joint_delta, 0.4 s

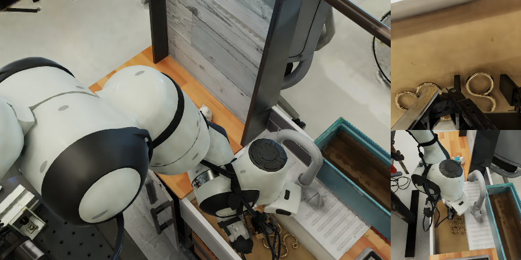R joints 5 79 -11 -84 25 160 -13, 598 -90 24, -2 -5 -100, 15 99 -5, 54. Camera 306 -251 1033, 30 38 -87, 79 -61 0

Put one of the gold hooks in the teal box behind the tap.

R497504502505500506499499
